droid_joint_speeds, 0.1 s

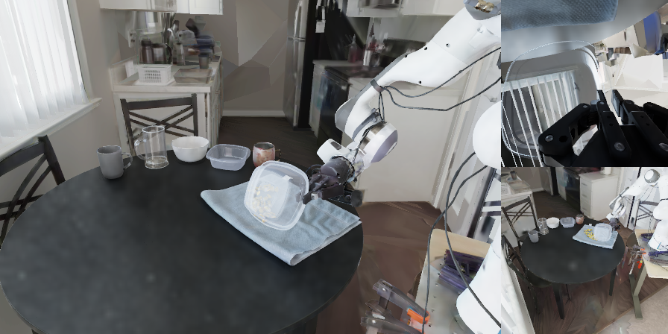R joints -80 46 37 -124 40 106 -141, 427 -79 150, 22 96 -17, -96 24 14, 16. Camera 152 589 550, 50 -76 -41, -83 -55 2

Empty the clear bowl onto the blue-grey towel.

[-0.01, 0.00, 0.01, 0.00, 0.00, 0.00, 0.01, 1.00]
